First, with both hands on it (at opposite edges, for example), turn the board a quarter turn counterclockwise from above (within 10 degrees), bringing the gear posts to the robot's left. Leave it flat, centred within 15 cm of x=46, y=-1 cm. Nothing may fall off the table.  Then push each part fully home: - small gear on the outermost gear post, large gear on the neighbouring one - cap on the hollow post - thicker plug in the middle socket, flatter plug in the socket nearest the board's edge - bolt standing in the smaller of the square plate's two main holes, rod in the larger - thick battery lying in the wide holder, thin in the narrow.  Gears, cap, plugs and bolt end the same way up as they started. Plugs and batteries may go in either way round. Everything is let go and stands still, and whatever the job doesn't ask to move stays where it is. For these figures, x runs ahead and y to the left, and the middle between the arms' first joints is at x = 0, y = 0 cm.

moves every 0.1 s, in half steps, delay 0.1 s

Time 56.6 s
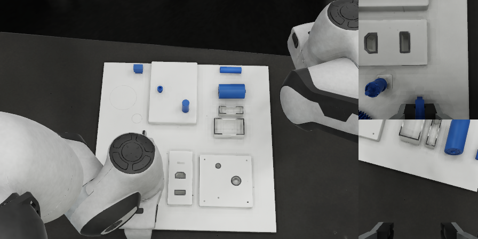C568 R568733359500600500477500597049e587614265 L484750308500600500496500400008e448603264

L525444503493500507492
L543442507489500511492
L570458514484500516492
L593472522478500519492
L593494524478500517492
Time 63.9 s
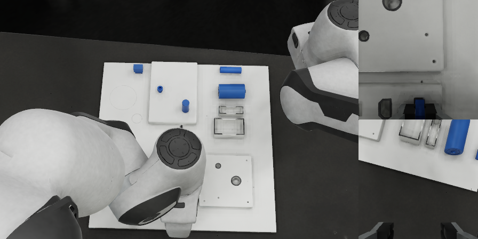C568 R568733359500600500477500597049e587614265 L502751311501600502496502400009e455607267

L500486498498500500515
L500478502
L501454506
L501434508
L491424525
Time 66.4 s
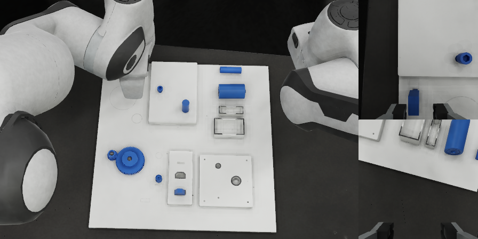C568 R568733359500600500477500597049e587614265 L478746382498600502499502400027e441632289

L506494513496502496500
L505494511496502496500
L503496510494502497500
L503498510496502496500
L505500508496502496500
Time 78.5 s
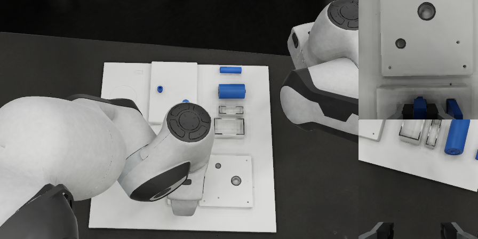C568 R568733359500600500477500597049e587614265 L505748321499600501496501400012e453609269

L485528496
L485528496
L485528496
L485528496
L485528496
L492510497
L500490498
L496486498491498507490
L494484499487498511490
L490484499482496516490
L492486503478498519490
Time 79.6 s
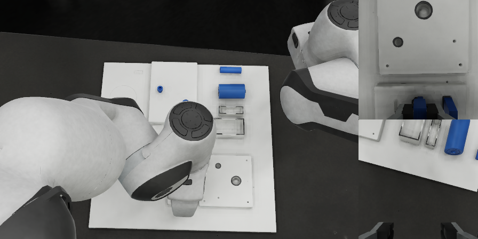C568 R568733359500600500477500597049e587614265 L504747320496600499497499400012e453608269

L493492507478498519490
L495498509478500517490
L499506508481500512490
L503516508485500506490
L507518505488500501490
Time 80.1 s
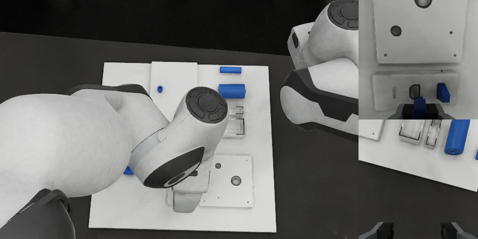C568 R568733359500600500477500597049e587614265 L502744320485598491499491400012e453608268

L509520505490502499490
L509518505490502499490
L509514507490502499490
L509512507492502499490
L509512507492500499490
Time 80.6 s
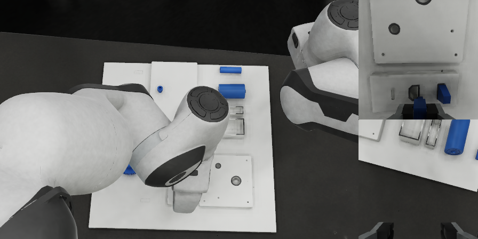C568 R568733359500600500477500597049e587614265 L501746320484598490499489401012e454609269

L509512505492500499490
L507510505
L502506504
hold
hold
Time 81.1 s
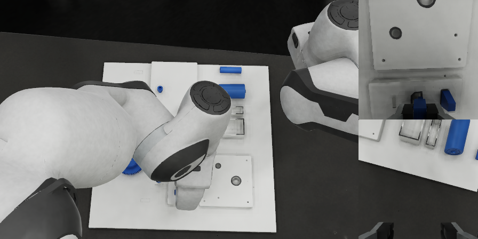C568 R568733359500600500477500597049e587614265 L503747320484598486499486401012e454611271

L498496498
L500496496
L500496496
L498496496
L498496498
L496496498
L498496498
L498496498
L498496498
L498496498
L498496498
L498496498
L498496498
L498498496
hold
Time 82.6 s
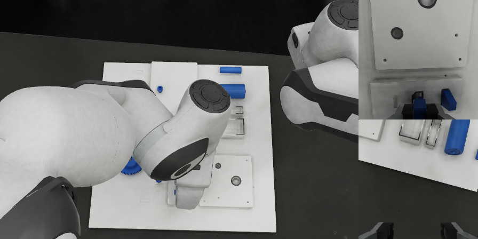C568 R568733359500600500477500597049e587614265 L503747321485598486499485401012e454611271

hold
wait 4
L500508502
L500516502
L500520502
L502526502
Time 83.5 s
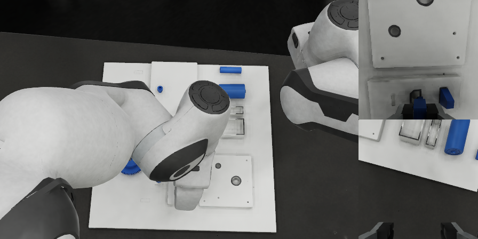C568 R568733359500600500477500597049e587614265 L502747320484598485499485401012e453611271

L504526504
L507524507
L510522513
L510520517
L510520519
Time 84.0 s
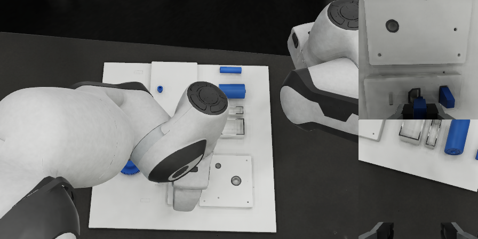C568 R568733359500600500477500597049e587614265 L501748320484598485499485401012e453611271

L510518521
L514518521
L516518518
L520518514
L523518509
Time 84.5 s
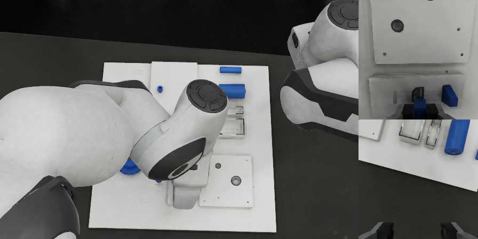C568 R568733359500600500477500597049e587614265 L501747321484598485500485401012e453611271

L527518507
L529518507
L525518507502502500490
L523518507
L515520506507502493490
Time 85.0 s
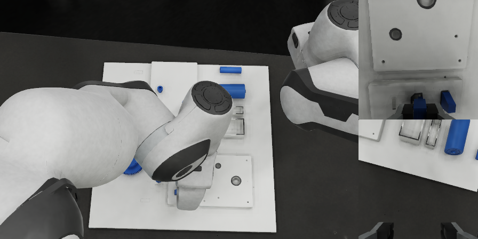C568 R568733359500600500477500597049e587614265 L503747320484598486499486401012e454611271

L509520507513502489490
L501522506516502484490
L492520501520502482490
L488520499520502482490
L485522496520502480490
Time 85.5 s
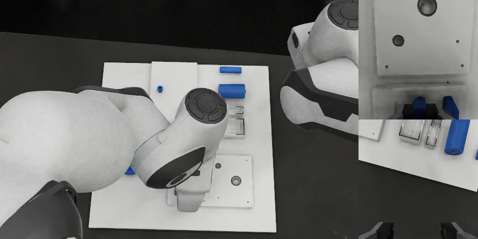C568 R568733359500600500477500597049e587614265 L504748321490599493498493400011e454610270

L485526496515502486490
L485528496507502491490
L488528497
L490528497
L490528497
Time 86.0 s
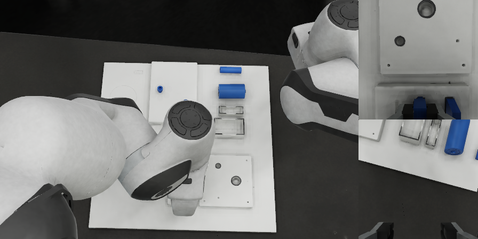C568 R568733359500600500477500597049e587614265 L504748321497600500497500400011e453609269

L490528497
L490528497
L490528497
L490528497
L490528497
L494510497
L500490498
L498486498496500504490
L496482498491500509490
L496484498486500516490
L496486502482500518490
L501494508482502516490
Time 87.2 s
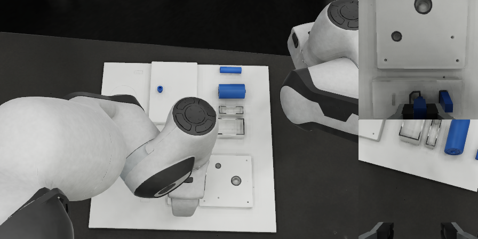C568 R568733359500600500477500597049e587614265 L502746319492600496499495400011e453608268

L501502510482502516490
L505510511487504510490
L507520511491504505490
L511522509492504501490
L513524507494504501490
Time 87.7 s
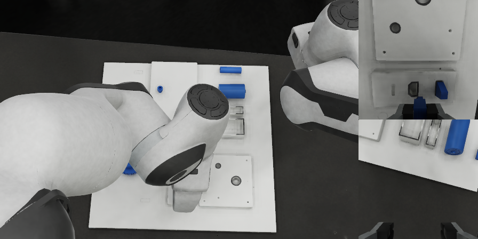C568 R568733359500600500477500597049e587614265 L501744319483598489500489401011e453608268

L513520509494504499490
L513516509
L513514511
L513514511
L511514509
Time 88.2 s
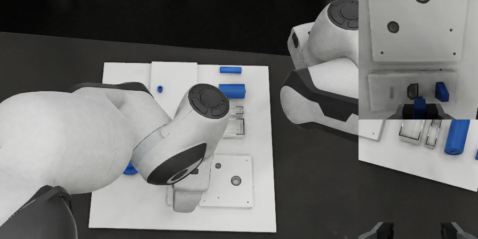C568 R568733359500600500477500597049e587614265 L501745319483598488500487401011e454609269

L509512505
L504508504
hold
hold
L496494500
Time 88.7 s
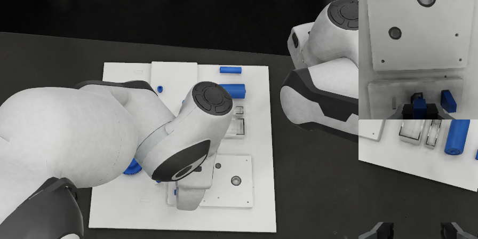C568 R568733359500600500477500597049e587614265 L503748320484598486498486401011e454611271

L496494498
L496496498
L496496496
L498496496
L498496496
L498496496
L498496496
L496496496
L496496496
L498496496
L498496498
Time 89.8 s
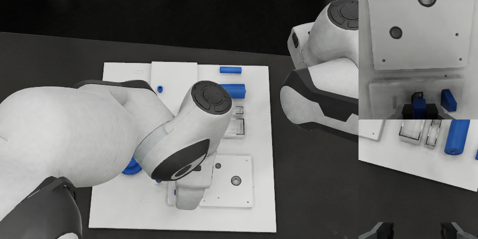C568 R568733359500600500477500597049e587614265 L503747320484598486499486401011e454611271

hold
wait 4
L500508502
L500516502500500502490
L500522502
L500528502
